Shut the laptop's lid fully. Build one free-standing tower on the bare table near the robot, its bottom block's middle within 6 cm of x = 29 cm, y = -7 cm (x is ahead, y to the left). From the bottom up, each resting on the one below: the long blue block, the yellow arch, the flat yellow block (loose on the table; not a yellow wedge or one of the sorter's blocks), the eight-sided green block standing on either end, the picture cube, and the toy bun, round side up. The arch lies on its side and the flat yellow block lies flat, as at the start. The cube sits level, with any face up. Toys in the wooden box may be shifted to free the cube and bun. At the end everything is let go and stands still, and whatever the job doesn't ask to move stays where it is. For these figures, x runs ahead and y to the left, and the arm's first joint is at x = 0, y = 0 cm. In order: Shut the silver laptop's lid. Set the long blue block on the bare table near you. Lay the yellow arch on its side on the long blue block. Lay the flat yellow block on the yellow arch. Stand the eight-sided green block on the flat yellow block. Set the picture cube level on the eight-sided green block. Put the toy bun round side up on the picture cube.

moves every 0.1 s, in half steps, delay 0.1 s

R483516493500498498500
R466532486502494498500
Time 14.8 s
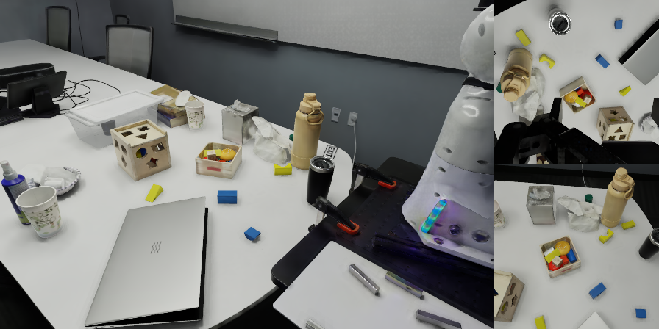C533 R557514436474597500432482429088e635454332

R445552479503492496500
R429564476505490497500
R423570473504490499500
R442550480502494498500
R442548480502492498500
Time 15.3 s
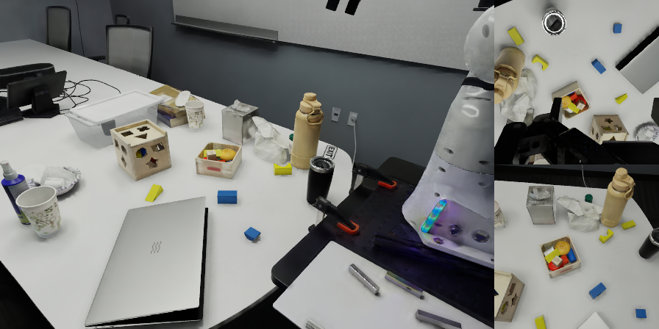C533 R548523432477597499437485424088e635452335

R438550480504492499500
R429558476504490499500
R440550480504492501500
R438552480504492499491
R434554479504492499491
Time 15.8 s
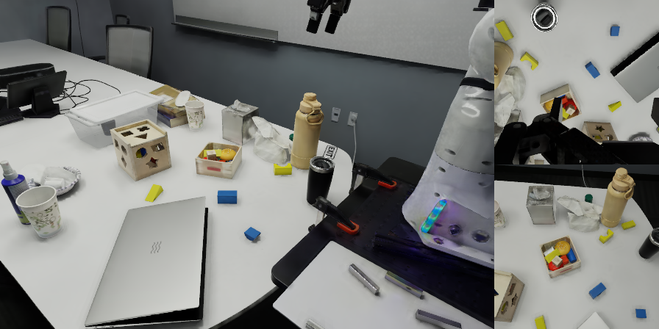C533 R538532428479598499442487420087e632449340

R427560476504490499493
R439550478502492498500
R439554478502490498490
R434556479502490498490
R427562476502488498492
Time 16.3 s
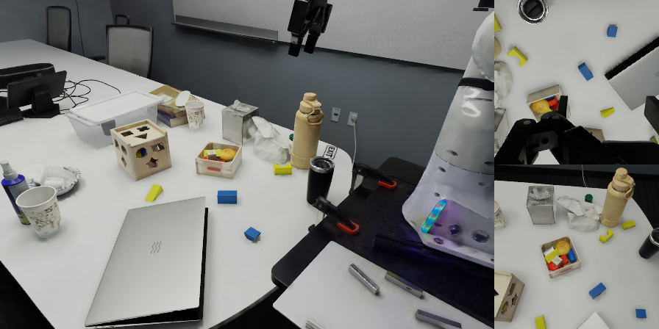C533 R529542424482598500448490415073e626444347

R438552480502490498500
R438556480503490496491
R434556479503488496491
R425562476503486496493
R436548482502490498500
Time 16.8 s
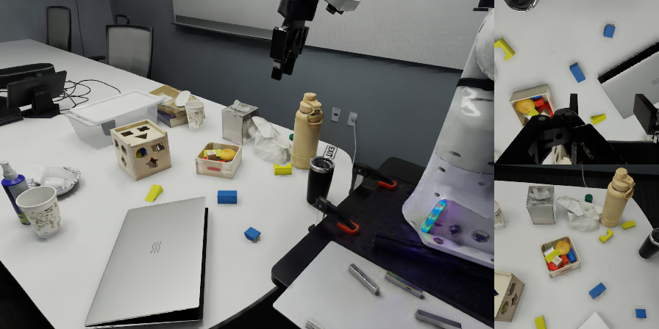C533 R519552420484599500455493411059e617440355

R432550481501490496490
R428552484501490496490
R418558481503486496492
R430548484502490498500
R428552482500490498491
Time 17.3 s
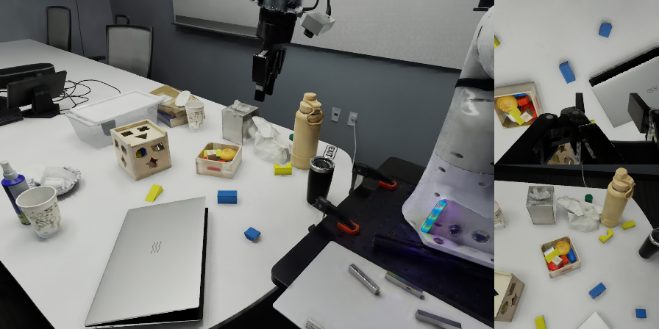C533 R509562415488599500463496407049e604437362

R424554482500488498491
R418558479501486496491
R430548483500490498500
R428554482500488498491
R426558484500488498491
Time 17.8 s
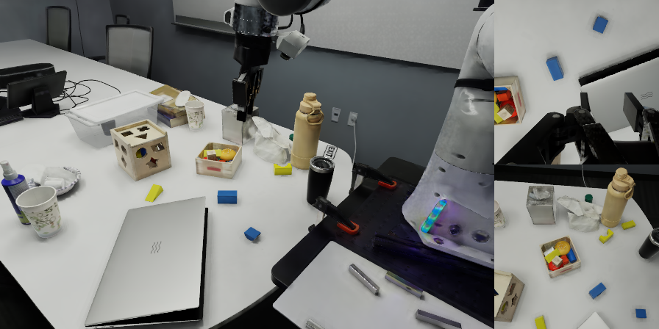C533 R499572411491600500471497404039e590438369

R420564481503486496492
R432554485503488496500
R431560487503488496490
R429564486503488496490
R425570486503486496490
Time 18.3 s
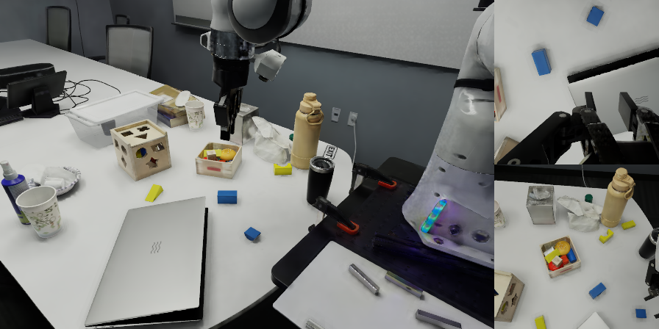C533 R489582407494600499479498402026e575441375

R435558487502488498500
R435564487502488498491
R437568488502488498491
R434576485504486499493
R441562488502490498500
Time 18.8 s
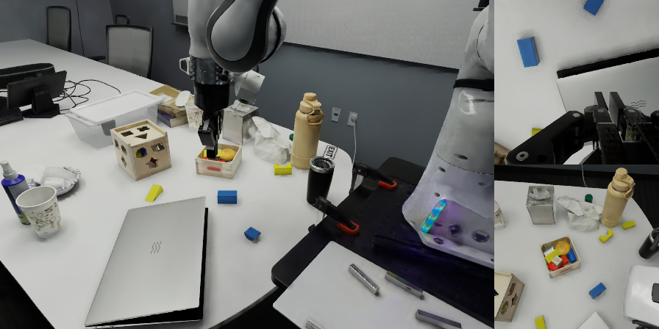C533 R480594404496600499487498401011e561447379

R443568489502490498490
R443574491502490498490
R441582490502488498492
R451568492502490498500
R454576495502490500500
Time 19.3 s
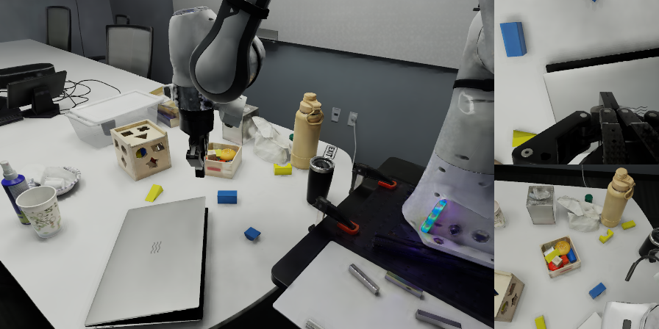C533 R474605401499600499494498400001e550454382

R456580497504490501500
R458582497504490501499
R464570498504492501499
R469564503504494501499
R474554508
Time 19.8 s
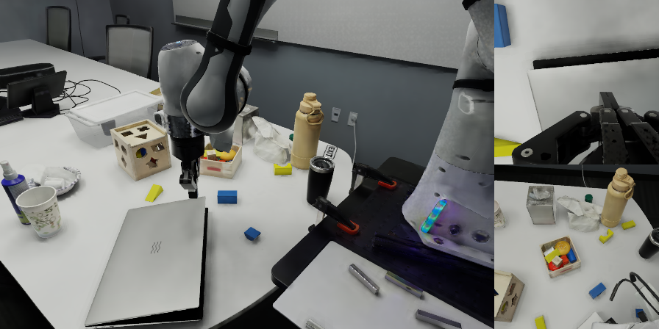C533 R469619399501600498500498400001e539464384

R478546511
R480538511
R482530509
R482524509
R485520508
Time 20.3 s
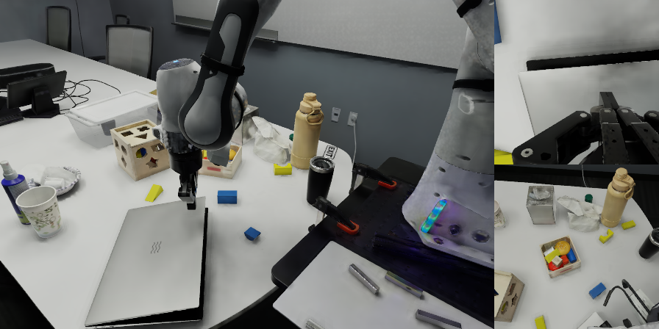C533 R468628398502600498501498400001e534471386

R487520508
R487520508
R488520510
R488514510
R488508510
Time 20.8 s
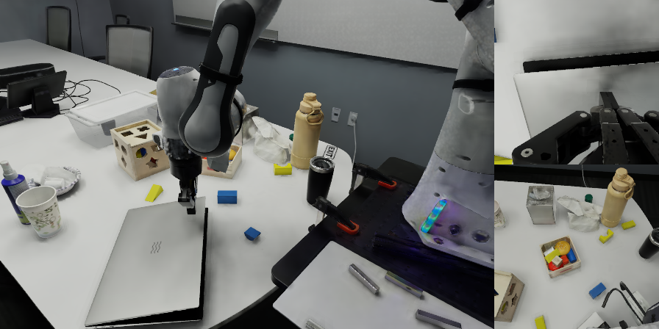C533 R467632398501600498501498400001e532474386

R487502508
R487500508
R489498506
R493500503
hold
